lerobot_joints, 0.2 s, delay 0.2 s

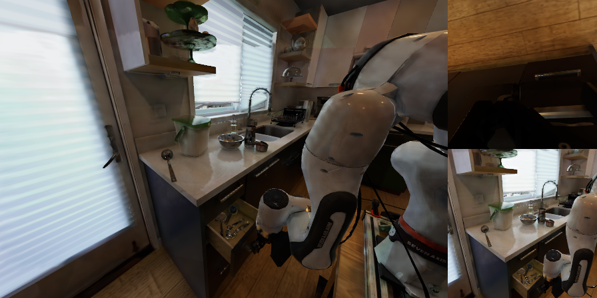R joints 60 41 -25 -145 8 180 46, 383 155 -235, 12 -24 -96, 27 94 -20, 70. Camera 234 582 377, 62 -69 -37, -74 -67 1
{"j1.pos": 60.2, "j2.pos": 40.7, "j3.pos": -24.9, "j4.pos": -144.9, "j5.pos": 8.1, "j6.pos": 180.1, "j7.pos": 46.4, "grip.pos": 79}

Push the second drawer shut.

{"j1.pos": 67.7, "j2.pos": 57.7, "j3.pos": -34.4, "j4.pos": -129.9, "j5.pos": 15.5, "j6.pos": 184.8, "j7.pos": 56.0, "grip.pos": 80}
